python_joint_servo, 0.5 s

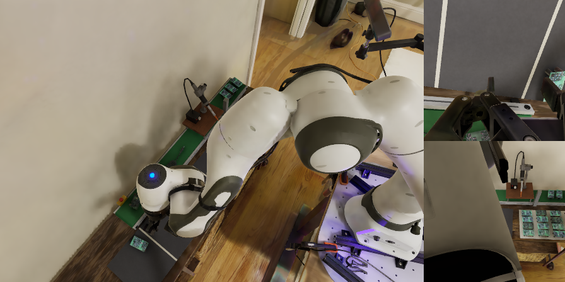R joints 16 52 14 -99 -15 157 29, 575 354 96, 6 14 -99, -15 98 13, 59. Camera 311 430 993, 27 -43 -86, -85 -53 0
arm.servo_j([0.286, 0.901, 0.245, -1.727, -0.256, 2.738, 0.506])
arm.gripper.move(0.059)

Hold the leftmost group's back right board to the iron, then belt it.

arm.servo_j([0.385, 1.086, 0.252, -1.388, -0.226, 2.572, 0.545])
